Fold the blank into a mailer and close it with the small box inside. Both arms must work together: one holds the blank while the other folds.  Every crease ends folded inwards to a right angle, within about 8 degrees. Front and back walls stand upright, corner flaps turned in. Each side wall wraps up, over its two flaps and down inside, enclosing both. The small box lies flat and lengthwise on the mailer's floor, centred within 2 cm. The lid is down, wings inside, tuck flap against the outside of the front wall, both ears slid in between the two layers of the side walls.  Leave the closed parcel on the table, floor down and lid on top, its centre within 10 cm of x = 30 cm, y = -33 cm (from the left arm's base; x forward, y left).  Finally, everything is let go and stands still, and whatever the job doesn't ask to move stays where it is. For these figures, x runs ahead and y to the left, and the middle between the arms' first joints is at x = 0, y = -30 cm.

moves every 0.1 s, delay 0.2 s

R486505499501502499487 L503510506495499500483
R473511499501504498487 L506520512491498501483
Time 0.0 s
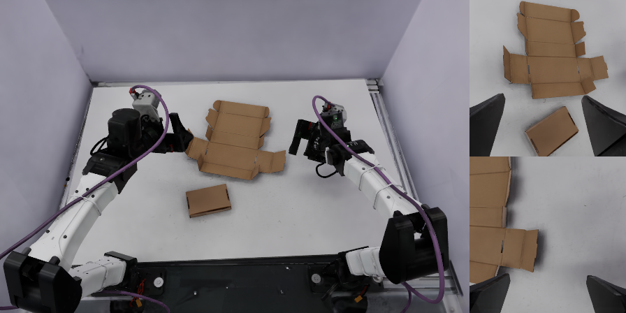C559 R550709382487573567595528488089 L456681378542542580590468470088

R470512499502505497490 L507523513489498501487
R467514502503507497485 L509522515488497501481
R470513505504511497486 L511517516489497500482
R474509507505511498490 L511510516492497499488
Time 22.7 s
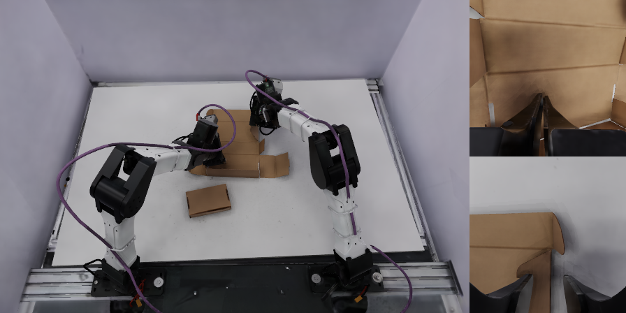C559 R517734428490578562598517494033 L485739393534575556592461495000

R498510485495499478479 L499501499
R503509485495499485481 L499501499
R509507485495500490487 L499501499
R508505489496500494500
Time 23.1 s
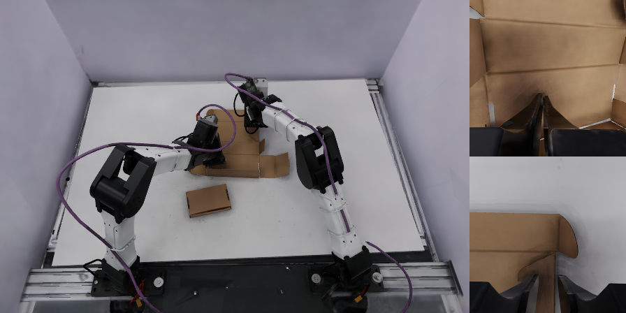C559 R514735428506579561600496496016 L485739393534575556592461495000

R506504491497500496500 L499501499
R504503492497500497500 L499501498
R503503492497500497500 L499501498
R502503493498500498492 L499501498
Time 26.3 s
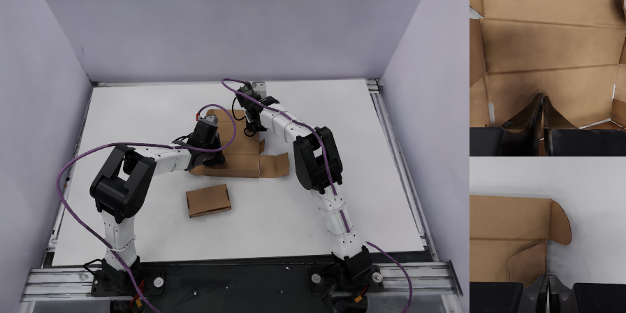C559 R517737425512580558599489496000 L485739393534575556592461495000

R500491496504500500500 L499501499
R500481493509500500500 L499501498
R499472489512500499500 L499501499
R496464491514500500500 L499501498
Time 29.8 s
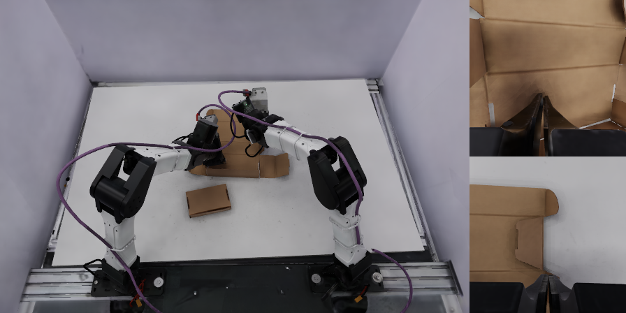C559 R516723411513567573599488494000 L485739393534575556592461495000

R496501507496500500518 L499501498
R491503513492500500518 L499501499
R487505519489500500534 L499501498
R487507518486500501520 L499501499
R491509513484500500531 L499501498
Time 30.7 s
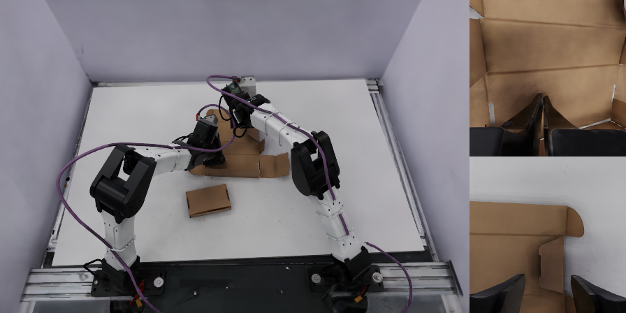C559 R507725423512575565599488495053 L485739393534575556592461495000

R506513496494500500500 L499501499
R504517503497500501500 L499501499
R504523506497500501500 L499501499
R504524509 L499501498
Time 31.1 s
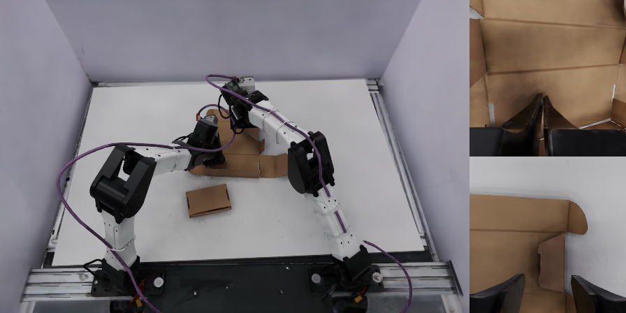C559 R508728422514579560599486496053 L485739393534575556592461495000

R503524510 L499501498
R503517508 L499501498
R501510506 L499501498
R504503504 L499501498
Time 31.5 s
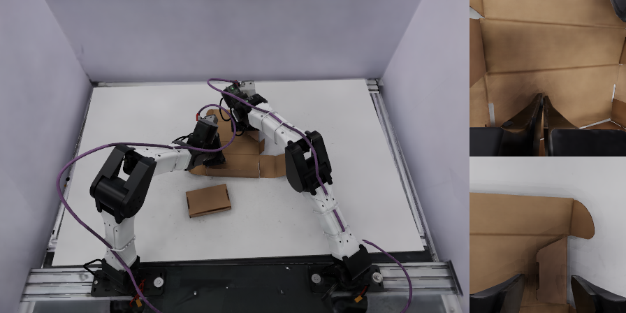C559 R509735424515580559599485495053 L485739393534575556592461495000

R508501503 L499501499
R512501501 L499501499
R515500500 L499501498
R512494500 L499501498
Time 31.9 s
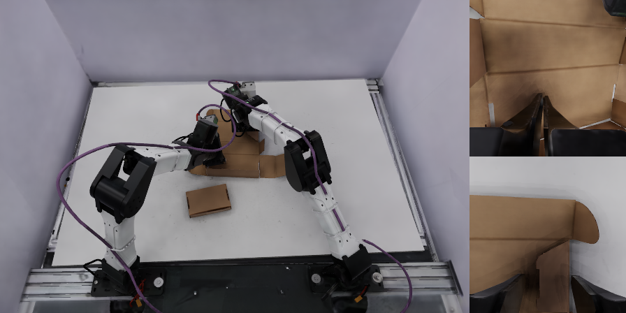C559 R509737425515580559599486494053 L485739393534575556592461495000

R512492500 L499501498
R513489499 L499501499
R514487499 L499501498
R516484498 L499501498
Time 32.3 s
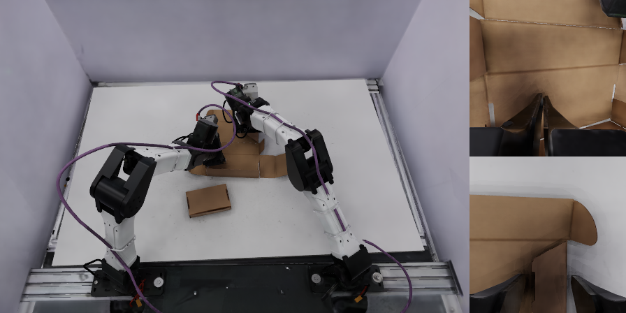C559 R510739425514580559599487494053 L485739393534575556592461495000

R517482498 L499501498
R517479497 L499501498
R516477497 L499501498
R513477496 L499501498
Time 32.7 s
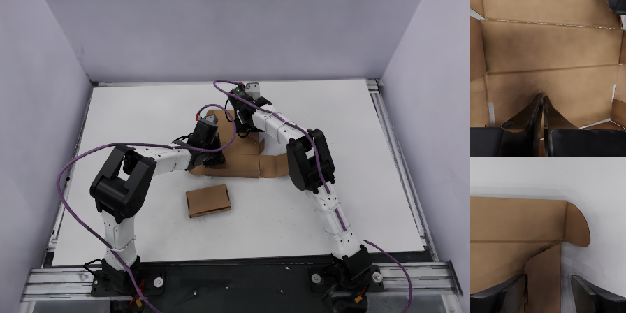C559 R513739425514580558599487494053 L486739393534575556592461495000

R511478497 L499501498
R508481497499498501483 L499501498
R506482496500498501483 L499501498
R503483496500498501469 L499501498
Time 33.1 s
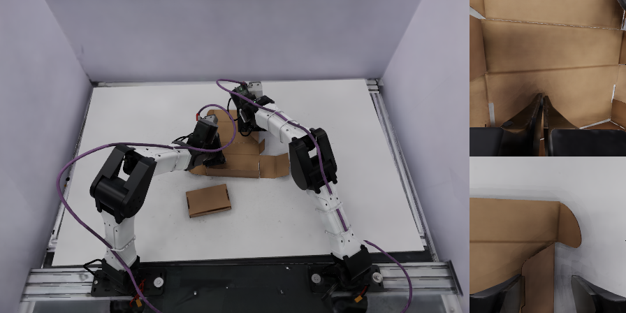C559 R514738425514580558599486494051 L486739393534575556592461496000

R502483496500498501480 L499501498
R501483498501498502484 L499501498
R502486498501498502500 L499501498
R502489497501498503500 L499501499
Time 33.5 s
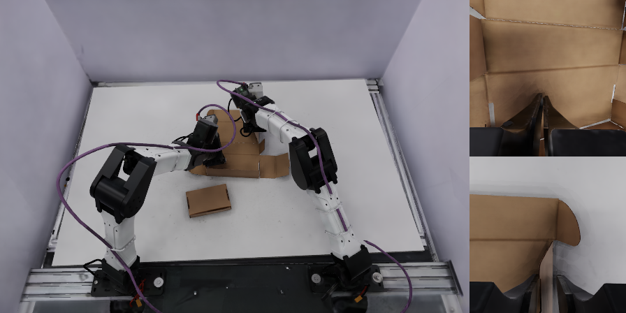C559 R515738425515581557599486494018 L486739393534575556592461496000

R501491498501498504500 L499501499
R501490499501498504500 L499501499
R501490499501498503500 L499501499
R501489499500498503500 L499501499
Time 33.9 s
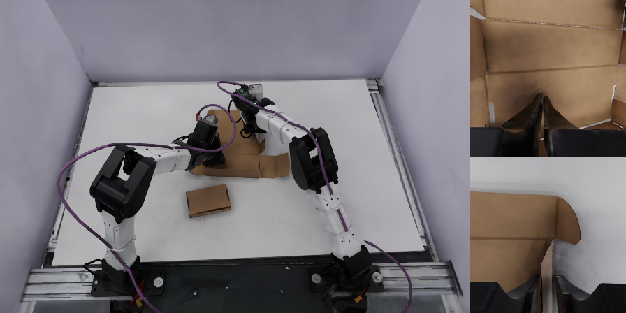C559 R515739424515581557599486494016 L486739393534575556592461496000

R501489499500498503484 L499501499
R501489499500498503484 L499501499
R501489499500498503491 L499501499
R498490498500498503500 L499501499
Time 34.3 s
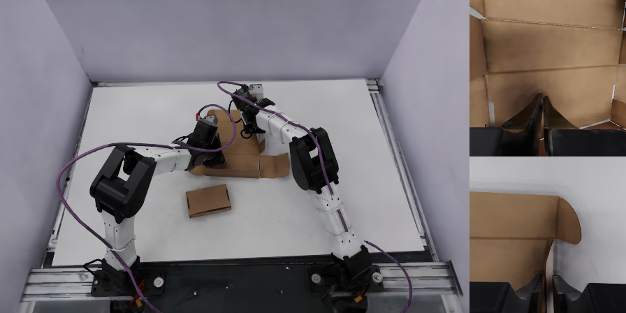C559 R515739424514580558599486494005 L486739393534575556592461496000

R498491498500498502500
R498491498
R499491499
R499493499
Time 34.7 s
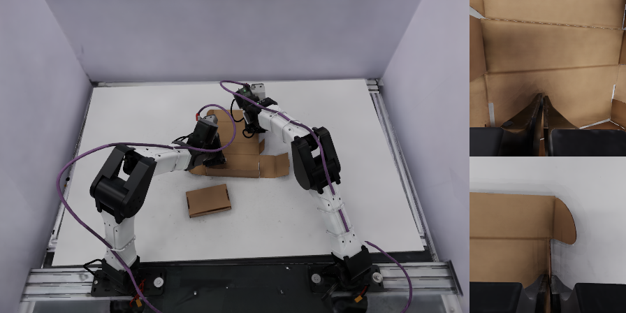C559 R516739424512581558599489495001 L486739393534575556592461496000

R500496499
hold
hold
hold
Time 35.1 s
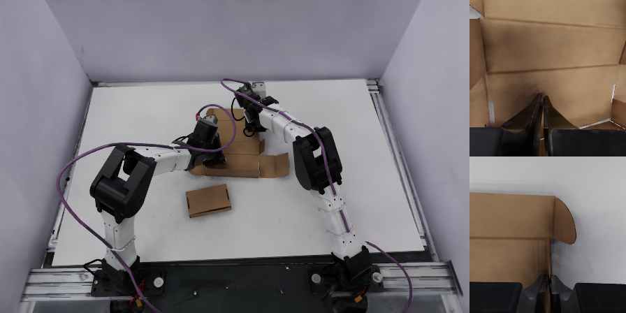C559 R516737424511581558599489495001 L486739393534575556592461496000

R500488496506499499500
R500476491512499499500
R500469482512500499500
R498466477510500497500
R497479479506500496500
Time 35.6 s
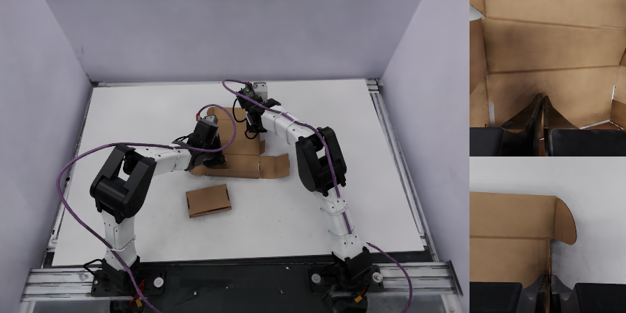C559 R516734422510578562599491495001 L486739392535575556592461496000

R498492486504501497500
R500497492504502498500
R501499495504503498500
R501499494503503498500
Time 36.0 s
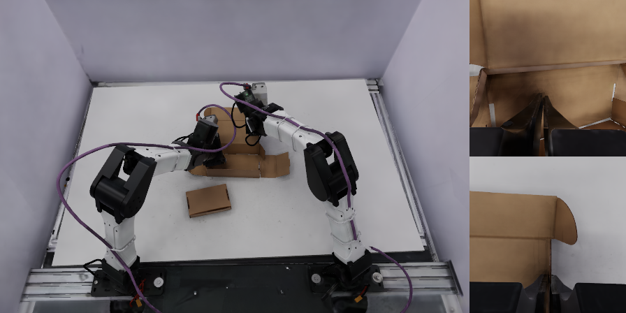C559 R515726415509575566599490497001 L486739392534575556592461496000

R501499493503503498500
R501498493503503498500
R501498494503503499500
R501498498503503499500
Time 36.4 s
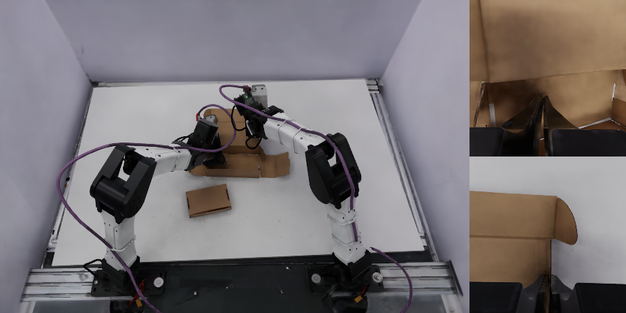C559 R515725412509574566599490497001 L486739392534575556592461496000

R501498501503503499500
R501498502503503499500
R501498502503503499500
R501498502503503499500
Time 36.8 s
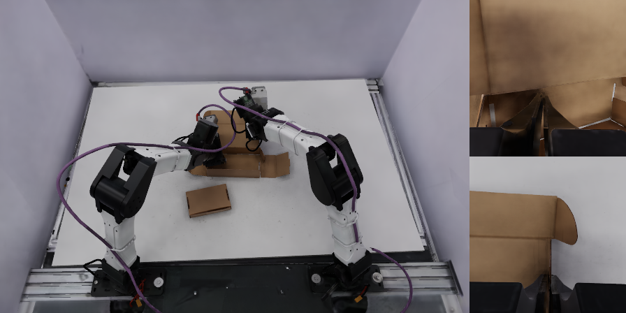C559 R515725411509574566599490497001 L486739392534575556592461496000

R501498502503503499500
R501498502503503499500
R501499503502503500500
R501499503
R501499503
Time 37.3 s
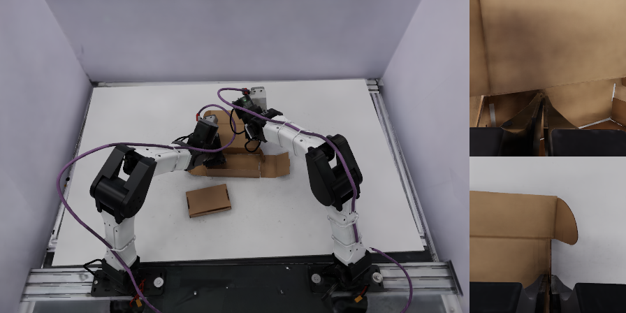C559 R515725411511573567599488497001 L486739392534575556592461496000

R501499503
R501499503
R501499503
R501499503
